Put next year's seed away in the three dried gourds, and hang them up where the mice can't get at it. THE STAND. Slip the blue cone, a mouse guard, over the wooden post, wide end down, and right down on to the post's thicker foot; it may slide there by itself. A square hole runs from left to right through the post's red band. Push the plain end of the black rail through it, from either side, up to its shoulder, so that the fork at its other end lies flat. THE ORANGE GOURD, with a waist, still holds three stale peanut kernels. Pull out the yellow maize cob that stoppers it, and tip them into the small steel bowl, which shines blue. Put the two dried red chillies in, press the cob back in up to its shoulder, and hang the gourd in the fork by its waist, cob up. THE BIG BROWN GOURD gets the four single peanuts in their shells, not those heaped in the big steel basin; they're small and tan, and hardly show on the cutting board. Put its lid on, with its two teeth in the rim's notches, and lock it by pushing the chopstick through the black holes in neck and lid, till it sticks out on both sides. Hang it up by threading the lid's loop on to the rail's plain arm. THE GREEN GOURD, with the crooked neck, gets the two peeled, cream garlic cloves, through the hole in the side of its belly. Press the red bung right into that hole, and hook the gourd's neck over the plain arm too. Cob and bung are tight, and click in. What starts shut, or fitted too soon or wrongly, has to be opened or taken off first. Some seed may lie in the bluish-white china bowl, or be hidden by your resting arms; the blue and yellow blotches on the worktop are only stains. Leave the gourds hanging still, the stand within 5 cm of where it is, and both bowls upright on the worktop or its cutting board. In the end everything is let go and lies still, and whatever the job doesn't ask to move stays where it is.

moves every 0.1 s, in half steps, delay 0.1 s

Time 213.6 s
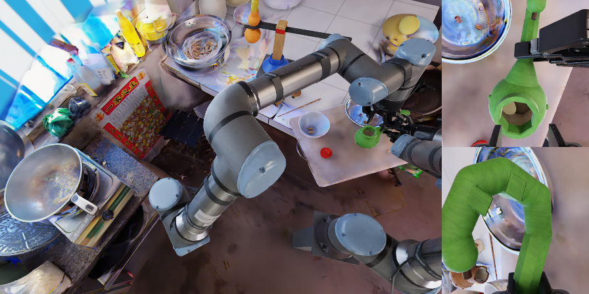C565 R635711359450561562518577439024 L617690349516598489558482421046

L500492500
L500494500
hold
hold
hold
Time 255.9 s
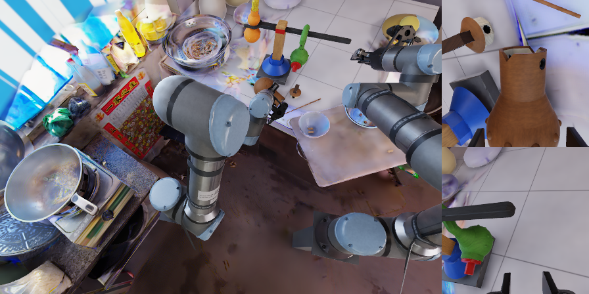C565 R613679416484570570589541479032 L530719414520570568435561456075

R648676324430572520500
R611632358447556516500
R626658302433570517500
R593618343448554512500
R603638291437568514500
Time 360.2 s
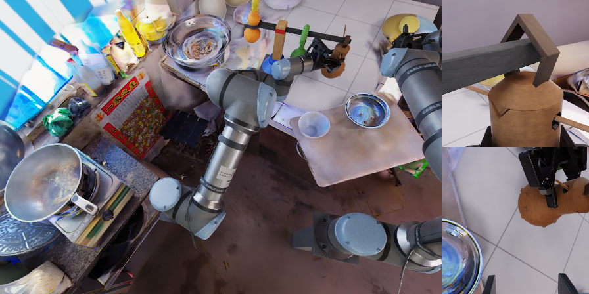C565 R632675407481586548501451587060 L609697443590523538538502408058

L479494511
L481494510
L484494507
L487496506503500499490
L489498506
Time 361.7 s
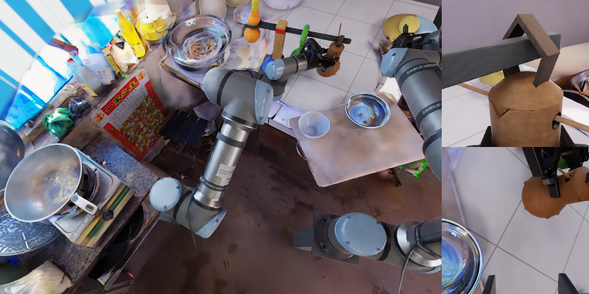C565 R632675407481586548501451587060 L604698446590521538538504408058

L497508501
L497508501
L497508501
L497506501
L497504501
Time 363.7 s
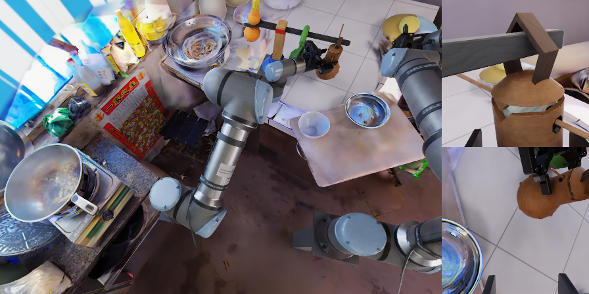C565 R632675407481586548501451587060 L603700445590521538538504408079

L460484480
L460484476
L461486472
L465486469
L466486465
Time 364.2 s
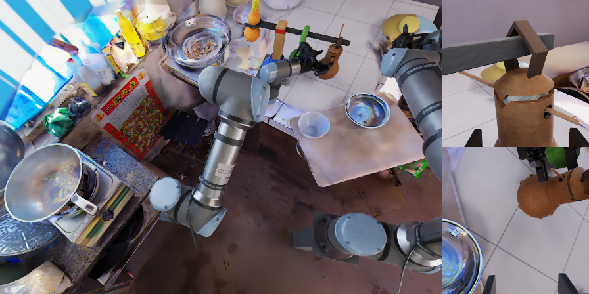C565 R632675407481586548501451587060 L597698442590521538538504408079

L469486464
L470486462
L470486462
L471488463
L473488464
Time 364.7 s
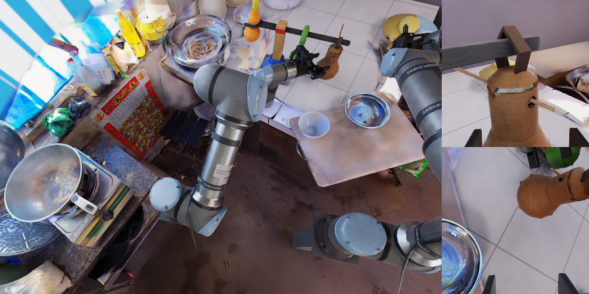C565 R632675407481586548501451587060 L592697437590521538538504408079

L476488467
L477488470
L480488473
L482490476
L483490478
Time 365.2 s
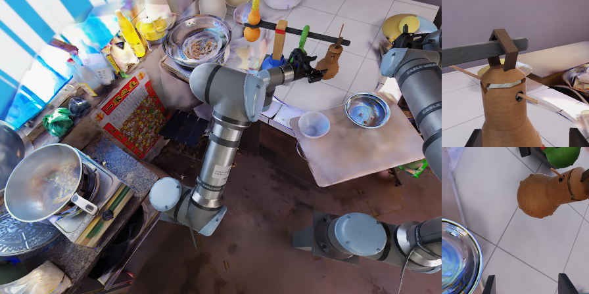C565 R632675407481586548501451587060 L589696432590521538538504408079

L485492479
L489492485
L491492486
L492492488
L492492488
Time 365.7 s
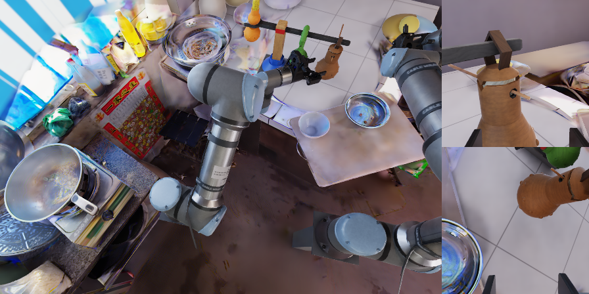C565 R632675407481586548501451587060 L587696429590521538538504408079

L492492488
L492492488
L491492490
L493494491
L493494491
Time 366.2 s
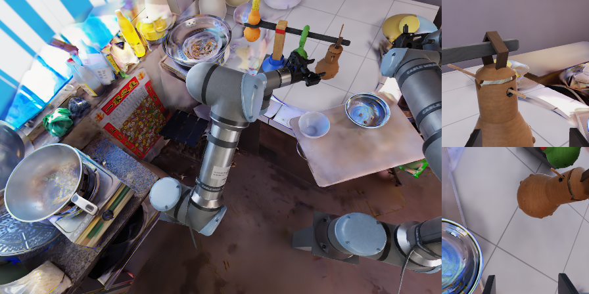C565 R632675407481586548501451587060 L585695427590521538538504408079

L495494492
L495494492
L494494493
L496494494
L496492494
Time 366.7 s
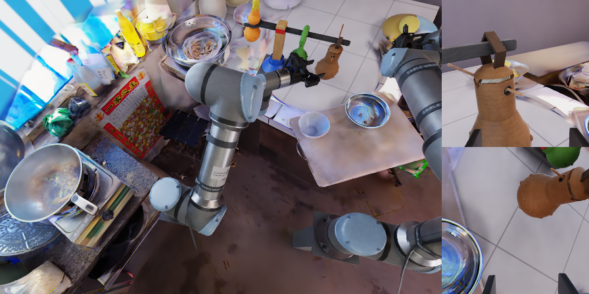C565 R632675407481586548501451587060 L585695426590521538538504408079

L496492494
L494492493
L494494493
L494494493
L496494494
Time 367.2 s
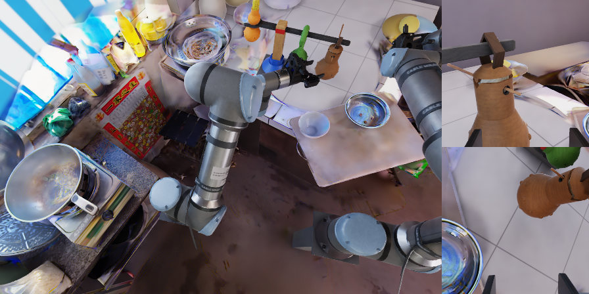C565 R632675407481586548501451587060 L584695425590521538538504408079

L497494497
L499494497
L499494497
L500496500
hold
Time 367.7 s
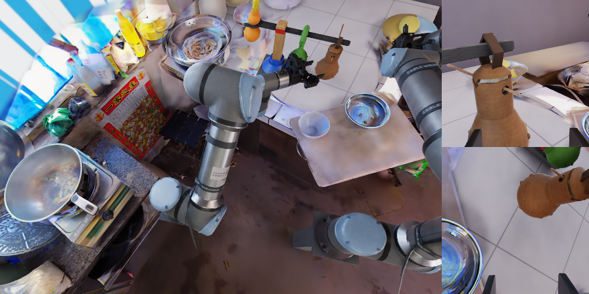C565 R632675407481586548501451587060 L583694425590521538538504408079

hold
hold
hold
hold
hold
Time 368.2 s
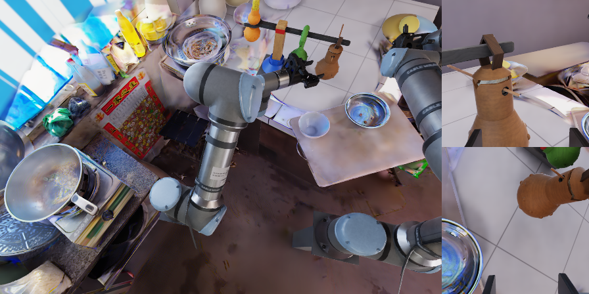C565 R632675407481586548501451587060 L583694425590520538538504408079

hold
hold
hold
hold
hold
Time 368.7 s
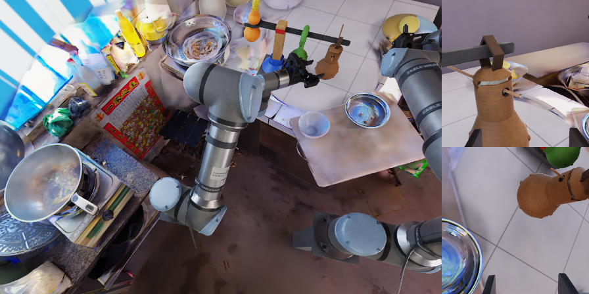C565 R632675407481586548501451587060 L583694425590520538538504408079

hold
hold
hold
hold
hold
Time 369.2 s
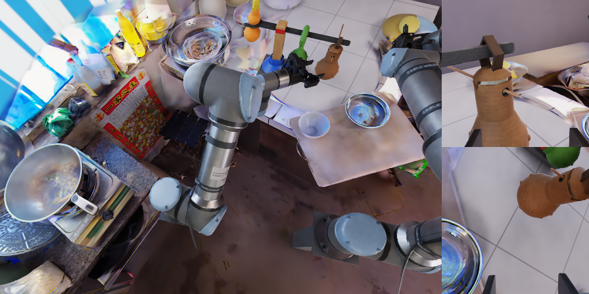C565 R632675407481586548501451587060 L583694425590520538538504408079

done
